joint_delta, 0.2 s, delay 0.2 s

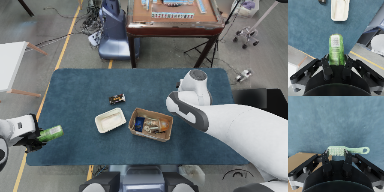R joints -21 12 22 -133 -6 139 -32, 500 -238 122, -8 1 -100, -14 -99 0, 52. L joints 16 -35 18 -157 12 125 41, 298 450 267, 4 3 -100, -88 -48 -5, 55. Camera 241 -22 890, 40 0 -92, 1 -100 1

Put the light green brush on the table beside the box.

R517567476500451564533460 L500500500500500500500460
